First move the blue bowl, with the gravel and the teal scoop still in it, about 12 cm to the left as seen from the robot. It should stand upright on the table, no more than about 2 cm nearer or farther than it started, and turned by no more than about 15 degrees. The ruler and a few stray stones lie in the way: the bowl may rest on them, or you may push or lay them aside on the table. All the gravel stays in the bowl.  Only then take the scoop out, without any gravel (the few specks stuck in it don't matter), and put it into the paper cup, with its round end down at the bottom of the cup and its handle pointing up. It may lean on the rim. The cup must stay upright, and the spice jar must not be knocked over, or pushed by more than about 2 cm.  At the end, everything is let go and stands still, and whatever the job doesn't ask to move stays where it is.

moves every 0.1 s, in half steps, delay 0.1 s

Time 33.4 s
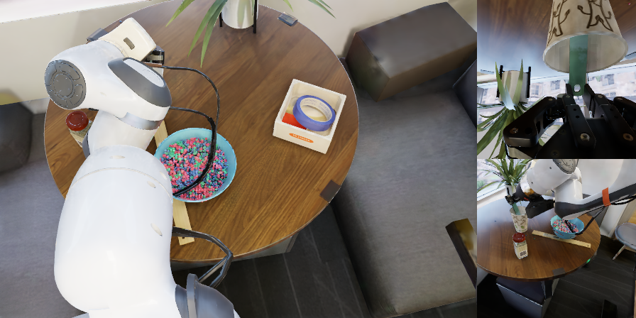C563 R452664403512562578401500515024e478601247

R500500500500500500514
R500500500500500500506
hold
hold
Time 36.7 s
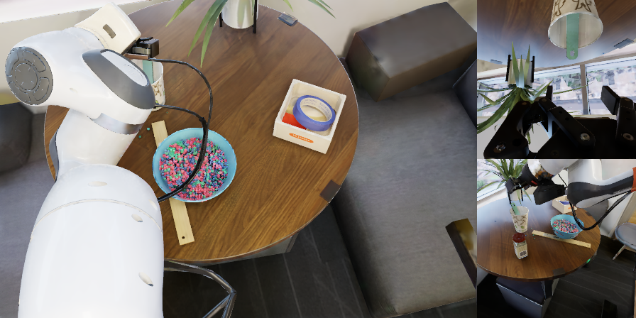C563 R450646392512562577401500515070e480590235

R497500503
R497500503
R499500504
R499500504
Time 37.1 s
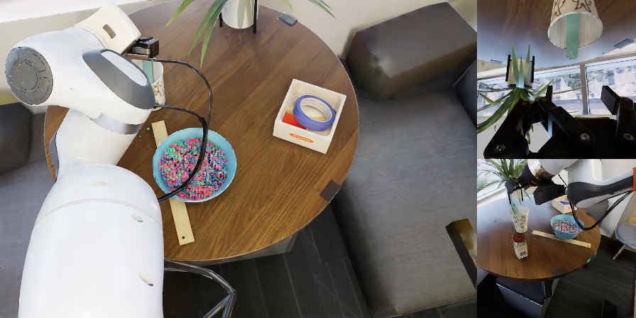C563 R450646392512562577401500515070e480590235

R499500504
R499500504
R499500504
R499500504
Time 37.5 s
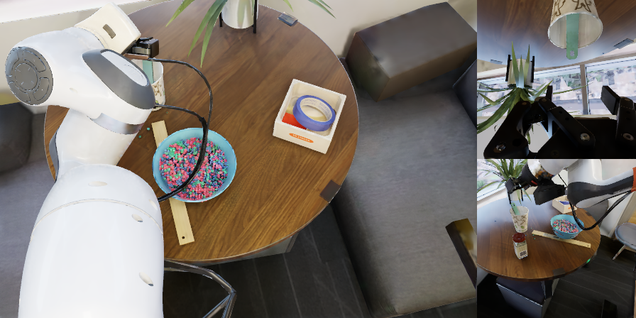C563 R450646392512562577401500515070e480590235

R499500504
R499500504
R499500504
R499500504
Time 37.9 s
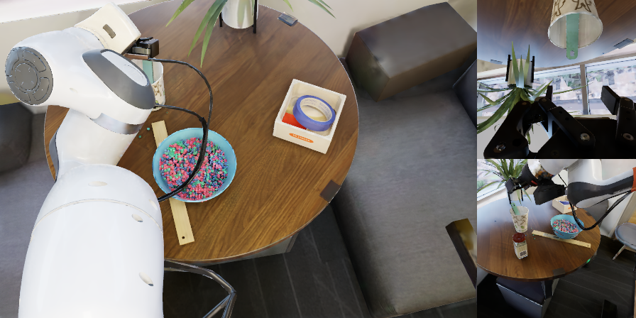C563 R450646392512562577401500515070e480590235

R499500504
done
